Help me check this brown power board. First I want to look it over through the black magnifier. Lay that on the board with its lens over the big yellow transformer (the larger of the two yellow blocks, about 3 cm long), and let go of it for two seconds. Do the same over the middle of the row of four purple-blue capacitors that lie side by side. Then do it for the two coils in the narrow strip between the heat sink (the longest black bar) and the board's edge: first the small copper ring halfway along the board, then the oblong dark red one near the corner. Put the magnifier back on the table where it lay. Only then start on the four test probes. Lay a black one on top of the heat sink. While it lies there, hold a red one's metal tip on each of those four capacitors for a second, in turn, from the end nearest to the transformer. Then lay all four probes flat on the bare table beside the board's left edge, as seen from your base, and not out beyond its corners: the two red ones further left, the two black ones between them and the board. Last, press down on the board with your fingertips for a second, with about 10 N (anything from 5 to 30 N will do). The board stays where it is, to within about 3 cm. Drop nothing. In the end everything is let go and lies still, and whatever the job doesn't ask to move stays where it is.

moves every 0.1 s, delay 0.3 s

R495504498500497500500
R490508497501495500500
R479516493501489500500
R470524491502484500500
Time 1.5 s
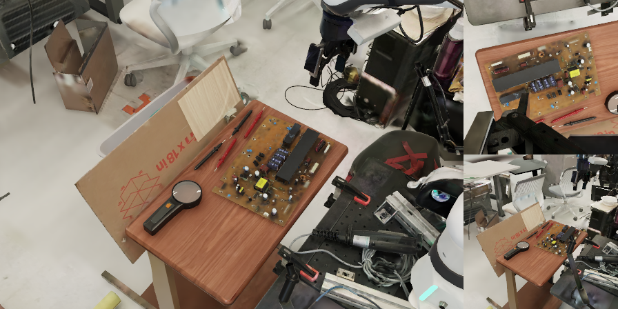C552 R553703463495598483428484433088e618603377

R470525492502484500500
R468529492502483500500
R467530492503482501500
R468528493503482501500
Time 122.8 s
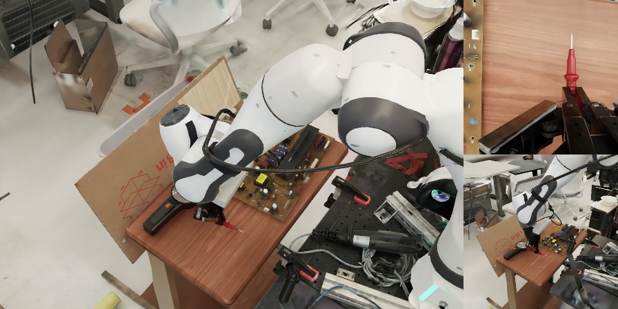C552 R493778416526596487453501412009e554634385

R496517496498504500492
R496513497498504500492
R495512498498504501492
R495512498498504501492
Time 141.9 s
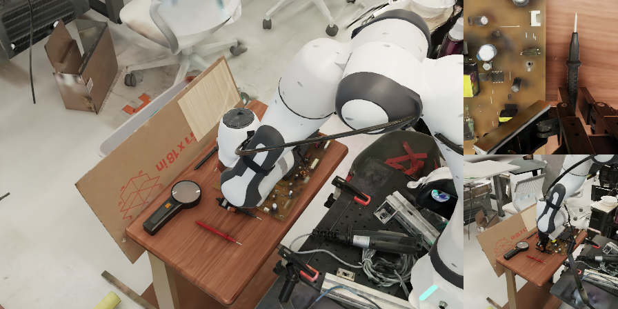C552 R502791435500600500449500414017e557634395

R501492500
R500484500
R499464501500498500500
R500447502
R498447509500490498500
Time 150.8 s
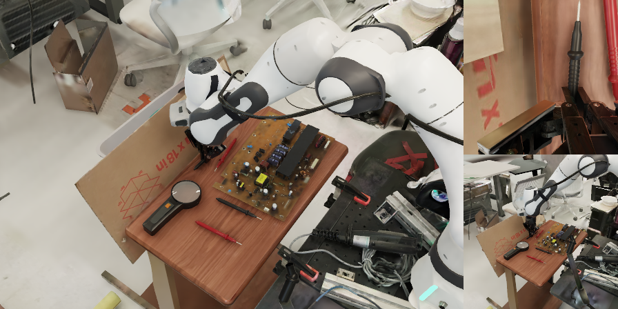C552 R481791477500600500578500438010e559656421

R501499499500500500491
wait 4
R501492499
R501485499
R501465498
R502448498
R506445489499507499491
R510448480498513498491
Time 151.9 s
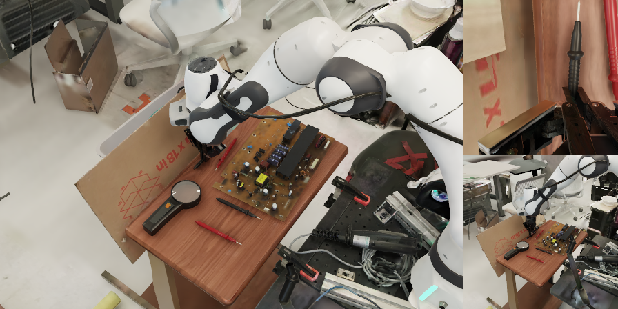C552 R481790477499600500578501438009e559654421

R513466469498521498491
R515482464498525498491
R517493462498528499491
R516498463499529500491
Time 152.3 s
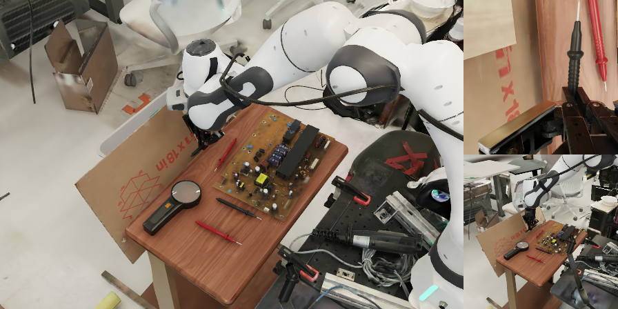C552 R480776476499600502575502434009e562646418

R514499466499530501491
R513498467500530501491
R512497468500530501491
R511496468501530501491
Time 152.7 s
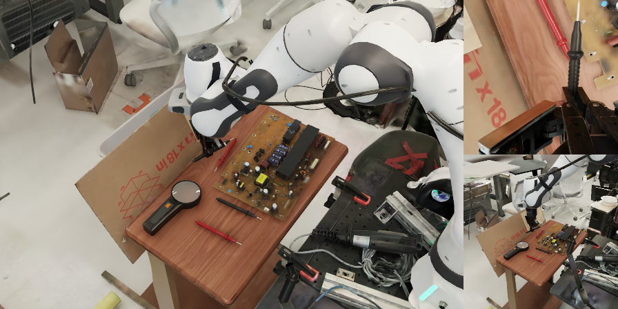C552 R484773466501600500556499417009e563638412

R510495468501530501491
R509495468500530502491
R509495468500530502491
R509496468500530502491
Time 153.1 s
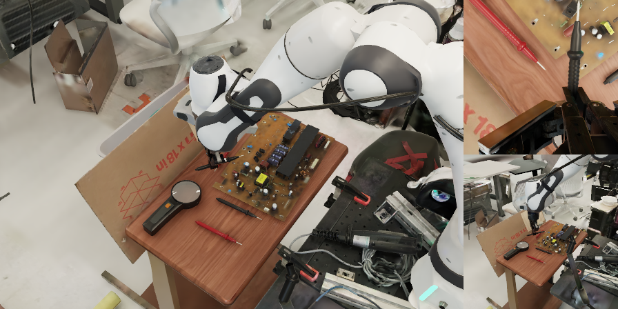C552 R488774457502600500530499405009e563634406

R510496469501530502491
R509496468501530501491
R509496468501529501491
R508496468500529502491
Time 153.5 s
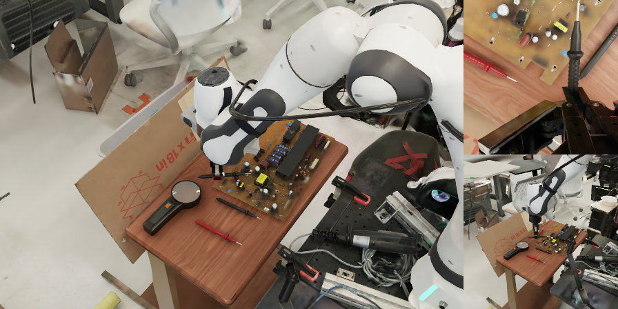C552 R490774447501600499502499400009e563630400

R508498469500529502491
R508501469500530502491
R506512475501524502491
R503520481501519501491
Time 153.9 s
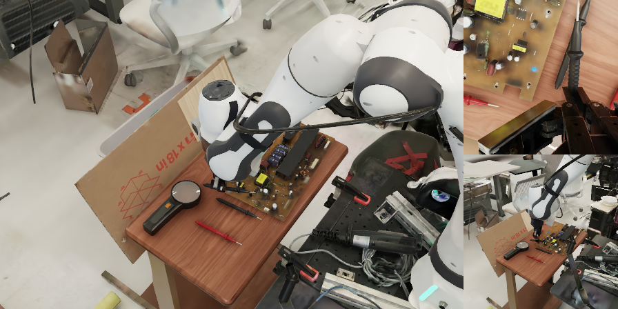C552 R494775438502600500475500403009e563627395

R501519489501512501491
R497522497500508501491
R495524502500505502491
R493524503500504502491
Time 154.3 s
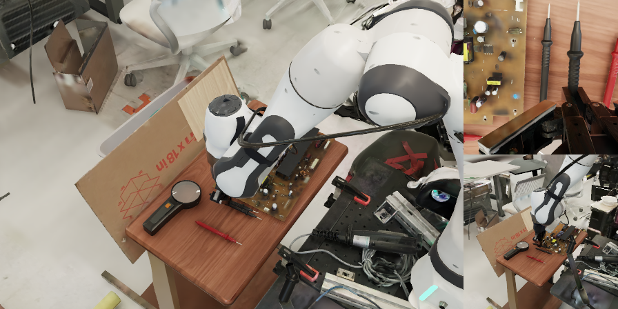C552 R497778430501600500455500411009e563626391

R492523502500503501491
R490520501
R488515501
R486513501500502502491
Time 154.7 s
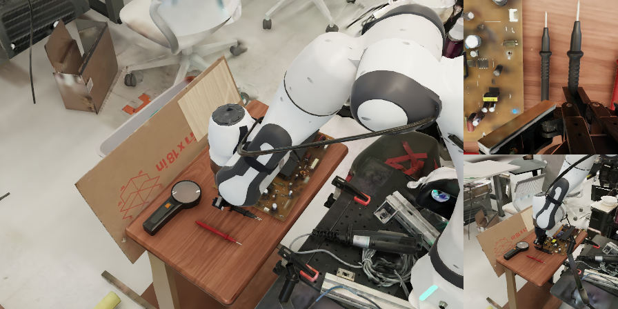C552 R498783430502600500451501413009e560629391

R485514501499502502491
R486513501499502502491
R486515501499502502491
R486516502499502502491
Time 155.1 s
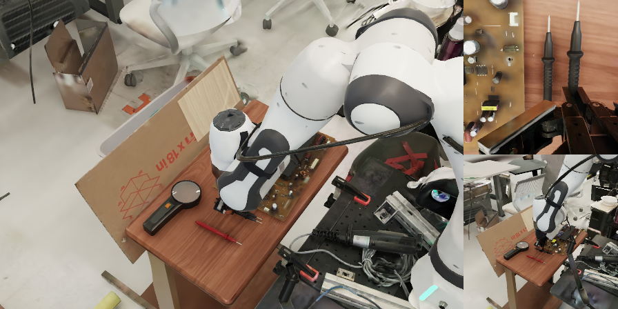C552 R499786430502600501451502413009e558631391

R486514502499502502491
R486511502499502502491
R486508502499502503491
R486507501499502503491
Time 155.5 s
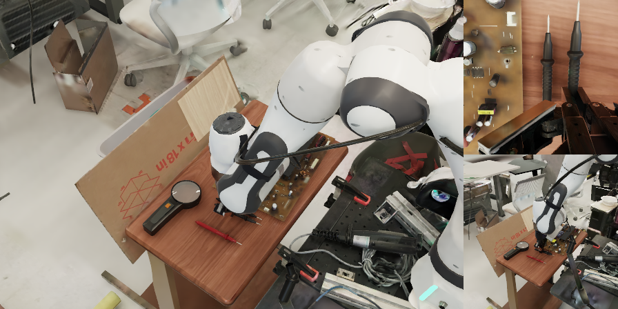C552 R499788429502600501451502413009e557632392

R489506501
R493505501
R497503501
hold
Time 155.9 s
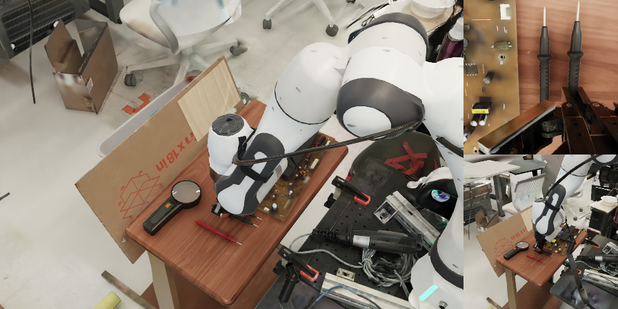C552 R497790430501600500450500413009e556634393

hold
R501498499
R501498499
R501498499
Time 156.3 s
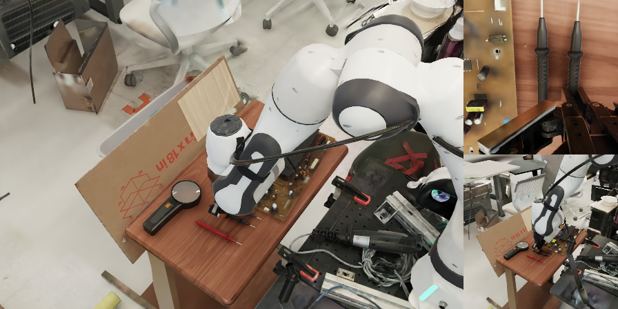C552 R496791430500600500450500414009e555635394

R501498499
R501498499
R501498499
R501498499
R501498499
R501498499500500500514
R501498499500500500508
R501498499500500500508
R501498499
R501498499
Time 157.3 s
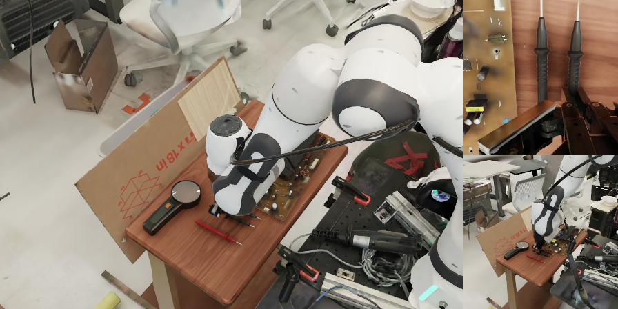C552 R495791430500600500450500414014e555635394

R502499499
R502499499
R503500499
R502500499
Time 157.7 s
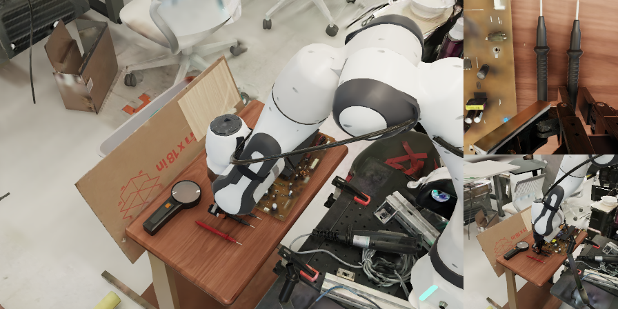C552 R495791430499600500450500414017e555635394

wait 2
R500492500
R500485500
R500466501
R502449502500501499500
R504448510500509498500
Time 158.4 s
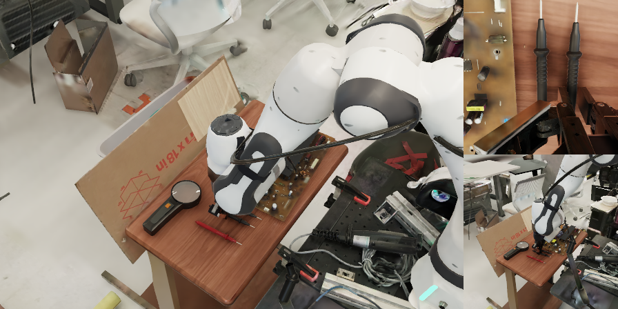C552 R495790430499600500450499414017e556634393

R506453519499516497500
R508470527499521497500
R508486532499524497500
R506498534499526497500
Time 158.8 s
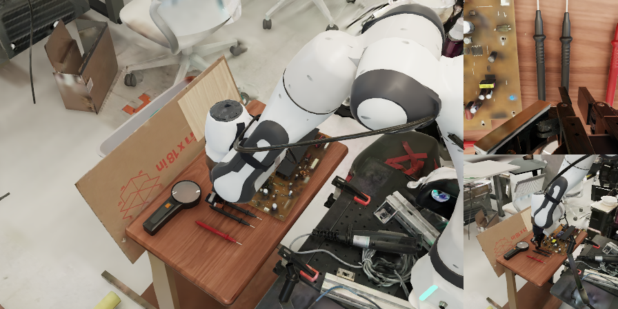C552 R494778431498600500446499416017e561628391

R502503534499527498500
R498505536499527498507
R495507538499527498507
R494508540499527497505
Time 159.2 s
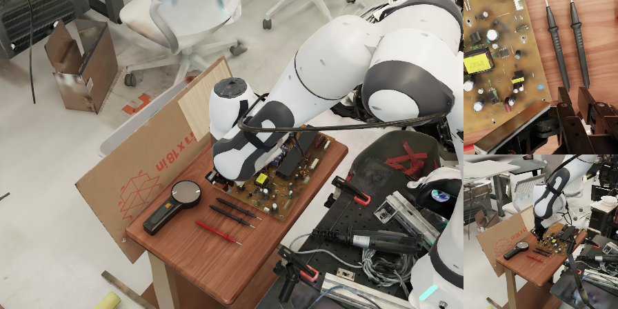C552 R497772440498600500427499432017e565624391

R494509541499528497500
R494509541499528498500
R494509541499527498500
R494509541499527498500
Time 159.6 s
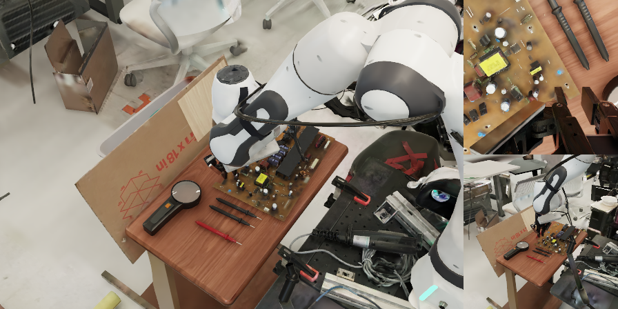C552 R498771449498600500411498455024e564626393

R494509541499527497500
R494509541499527497500
R494510542499527498500
R494510542499527498500
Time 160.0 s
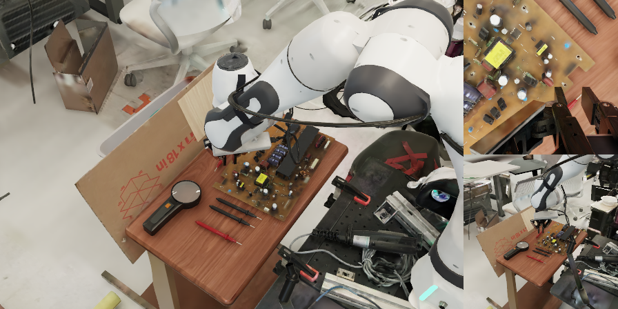C552 R498771459498600501402498482024e561629395

R495510542499527498500
R495511541499527498500
R494512540498526498500
R494513530498519498500
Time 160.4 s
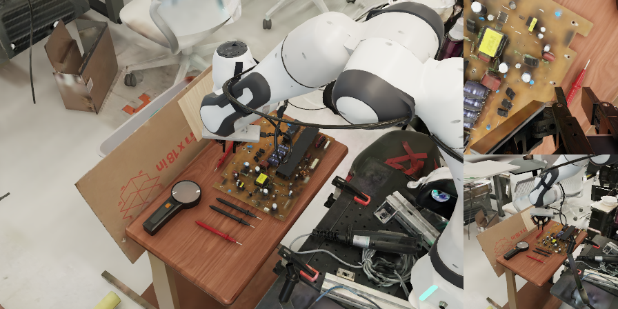C552 R498771470498600501401498510024e559633398

R494518524499514498500
R494522519499510497500
R494523515499508497500
R495522514499506498500
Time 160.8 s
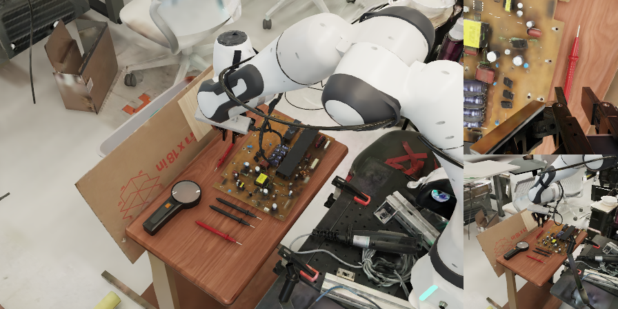C552 R498772479498600501406498534024e556638401

R495520514499505498500
R496516512499504498500
R496515510499502498500
R496515508
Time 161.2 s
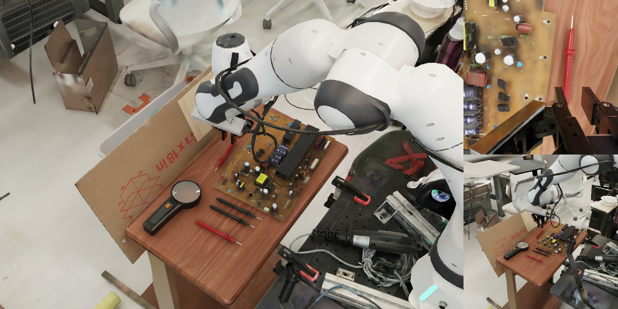C552 R498776482499600501409498542024e554642402

R496517506
R496517506
R496515506
R495512506
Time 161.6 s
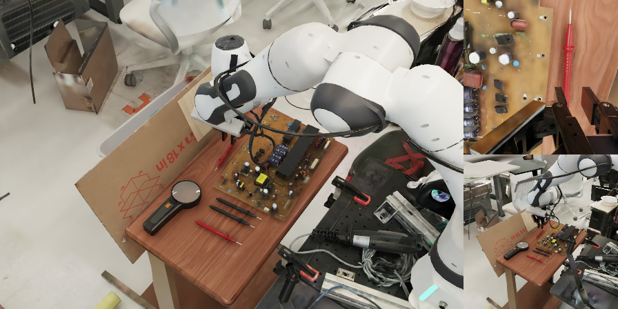C552 R498778483499600501410499544024e553644403

R495510506
R495509506
R496508504
R496506503
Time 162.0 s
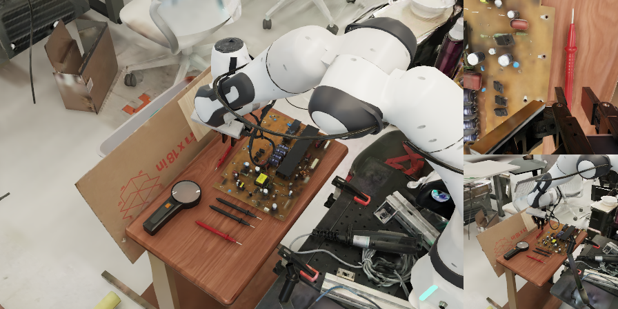C552 R498780483500600501410499544024e552645404

R497503501
hold
hold
R500498499
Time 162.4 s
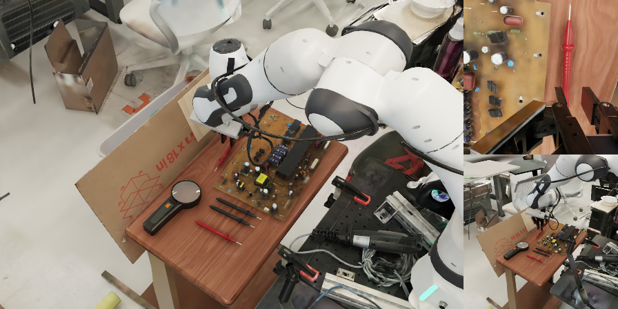C552 R497782484500600500410500544024e552648405

R501498499
R502498499
R502499499
R502499499
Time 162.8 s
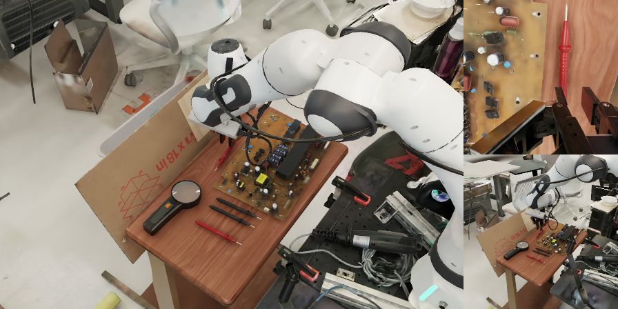C552 R496783485500600500410500544024e551649405

R502499499
R502499499
R502499499
R502502499
R501505499
R501508499
R501511499
R501513500
R500514501
R499514502
R498511503
R497508504
R496506505
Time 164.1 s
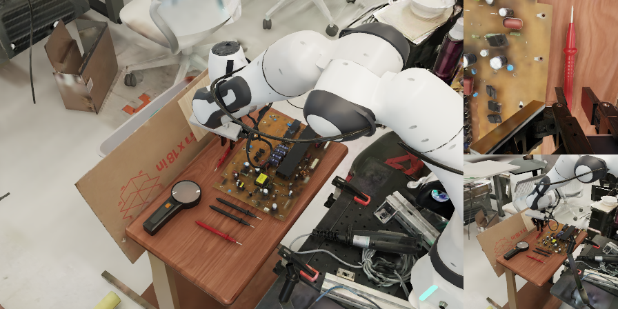C552 R497785484501600499410502544024e551649406

R495505506
R495505506
R495505506
R495505506
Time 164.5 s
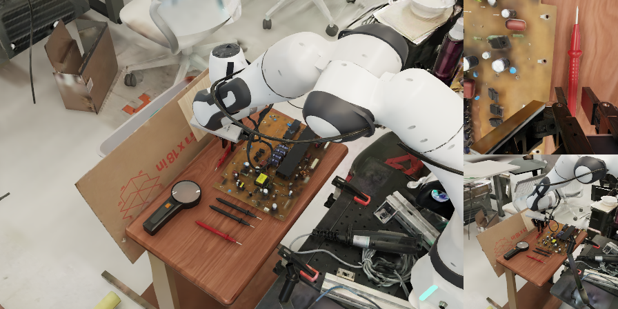C552 R498786483502600498410502545024e551650406

R496504505
R498503503
R499501502
hold
hold
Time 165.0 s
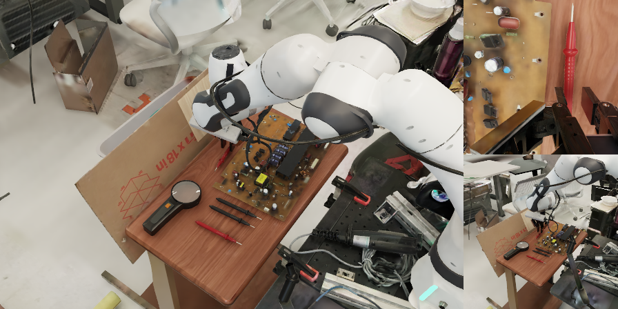C552 R497787484501600500411501545024e551651406

hold
hold
hold
hold
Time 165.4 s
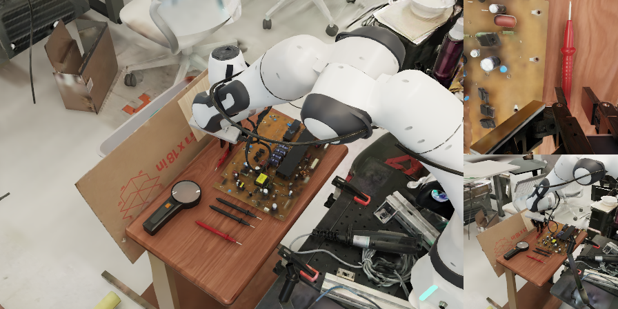C552 R496788485500600500410500544024e550652406

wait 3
R501500499
R501502499
R501503499
R501505499
R501506499
R501507499
R500508500
R500508500
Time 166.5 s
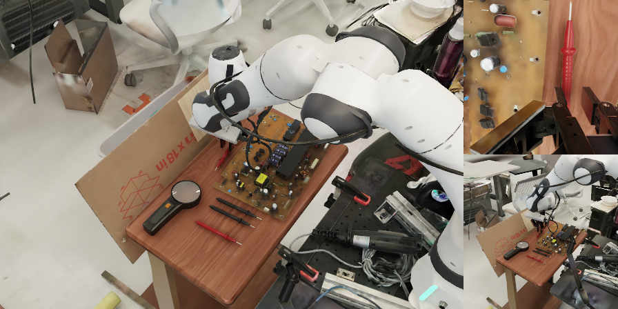C552 R496788485500600500410500544024e550652407

R500508501
R499508502
R499507502
R499505502
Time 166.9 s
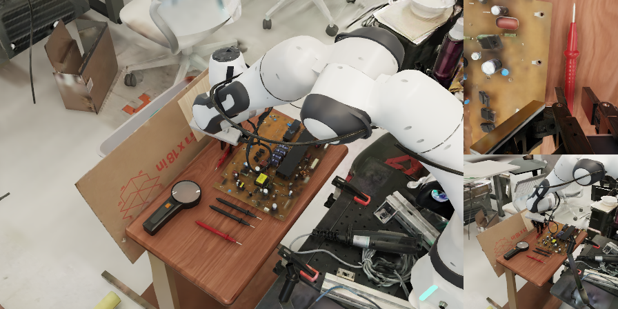C552 R497789484500600499410501544024e550653407

R498504503
R498503503
R498503503
R498503502
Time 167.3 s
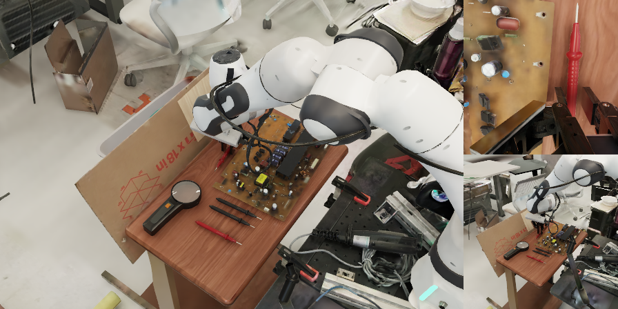C552 R497790484501600499410501544024e550653407

R499502502
hold
hold
hold
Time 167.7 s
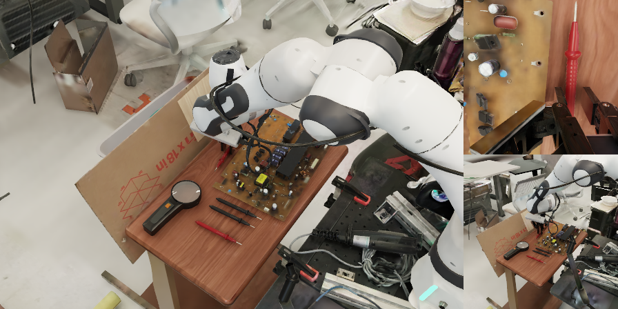C552 R497791484500600500410500544024e550654407

hold
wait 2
R500500499500500500476
R500500499500500500476
R500500499500500500479
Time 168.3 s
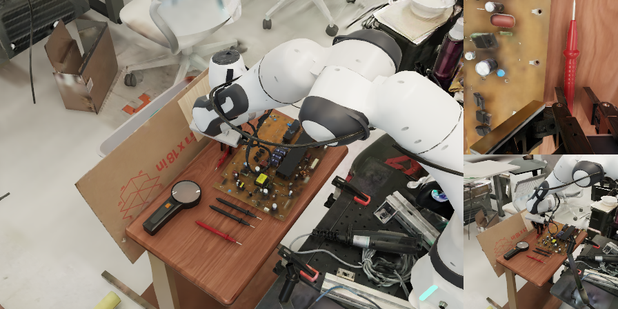C552 R497791485500600500410500544024e550654407

R500500499500500500490
R500500499500500500491
R500500499500500500491
R500500499500500500491
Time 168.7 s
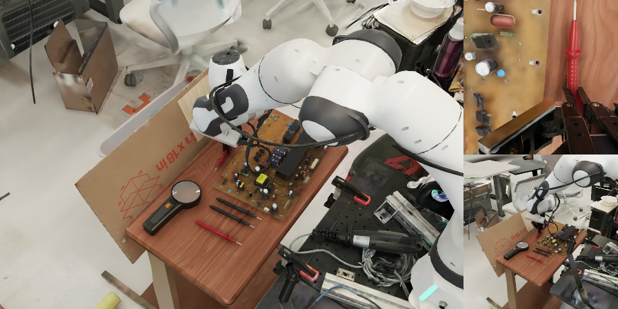C552 R496791485500600500410500544009e550654407

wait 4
R500492499
R500484499
R500463499
R501443498
R503440486499493499491
R507444472498486498491
R511462459498479497491
R513478452498475496491
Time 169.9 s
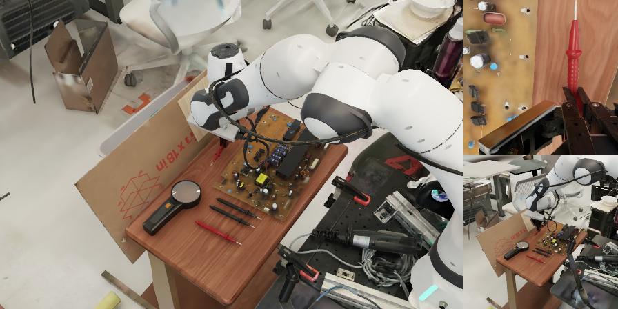C552 R494784486498600502410497543009e551651406

R514489450498472496491
R512494452499471497491
R511494455500471498491
R510493457501471498491
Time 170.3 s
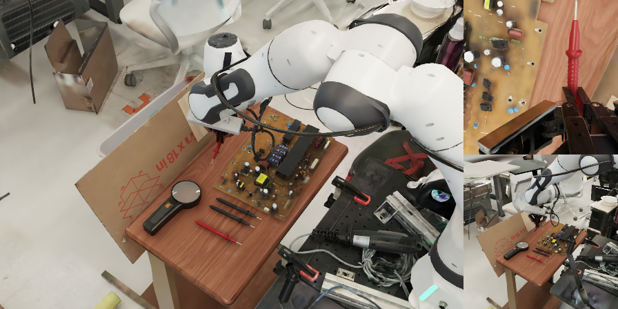C552 R492774478498600500403498525009e554641401

R509492457501471498491
R509491458501471499491
R509491458501472499491
R509491459501472499491
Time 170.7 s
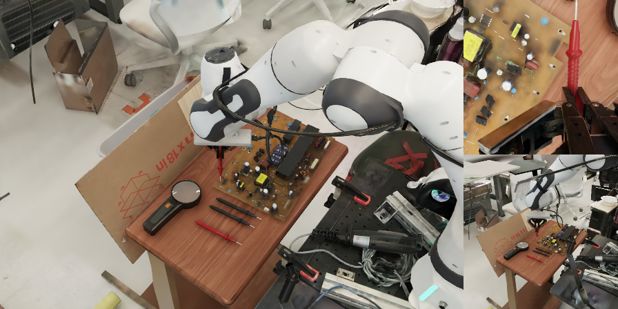C552 R492775465499600499400499496009e556637398

R509491460501471499491
R509492460502471499491
R509492460502471499491
R509492460502471499491
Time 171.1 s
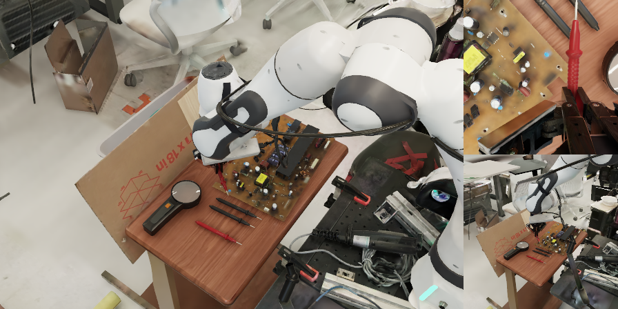C552 R490775453499600499405499468009e558633395

R509492461501471499491
R509492462501471499491
R508494463501471499491
R508495463502471499491
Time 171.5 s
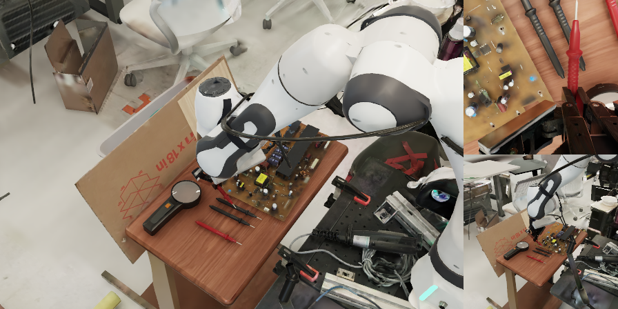C552 R489775440499600499419499442009e559630392

R508506469502476499491
R509516476502481500491
R510514488502488499491
R510519497502493499491
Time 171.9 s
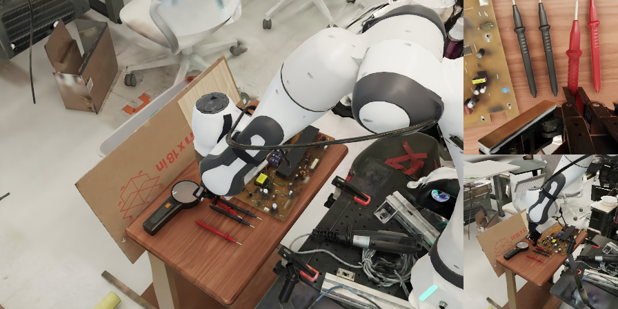C552 R489776429500600499438499421009e560628389

R508521504502496499491
R506522505502498499491
R505521505
R503518505
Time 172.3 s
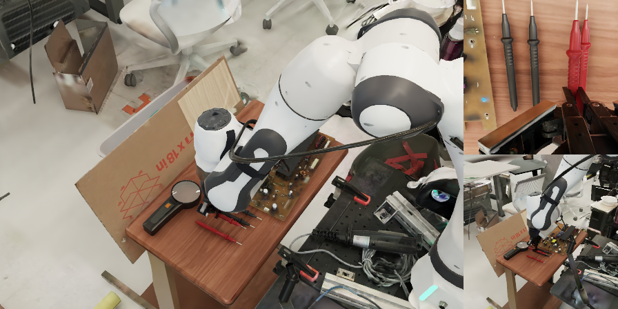C552 R490780423499600499448499415009e559629389

R501512505
R500510506
R499509506
R499509506
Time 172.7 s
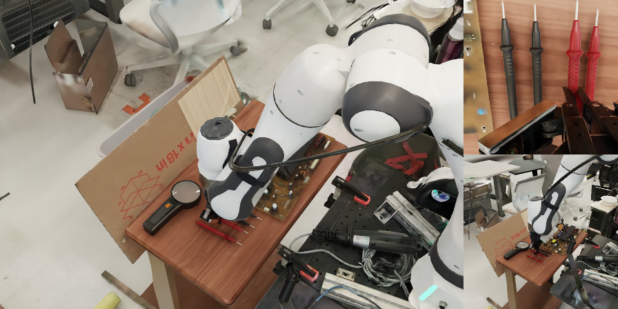C552 R491786422500600500449500414009e557632389

R499510506
R499511506
R499509506
R499506506
